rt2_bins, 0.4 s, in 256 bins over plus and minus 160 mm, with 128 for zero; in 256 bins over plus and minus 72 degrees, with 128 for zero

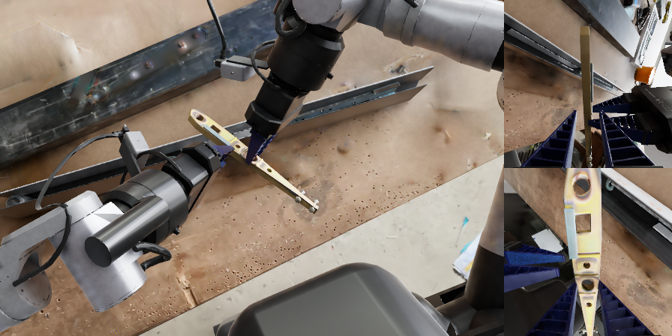R 333 -63 175, -34 62 -71, 34 -62 -71, 30. L 344 -18 197, 35 -61 -71, 34 -62 70, 32. Camera 189 -1 891, 17 -7 -98, -38 -92 0

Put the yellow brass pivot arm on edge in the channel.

0 128 128 128 128 128 128 255 131 123 121 128 128 128 177
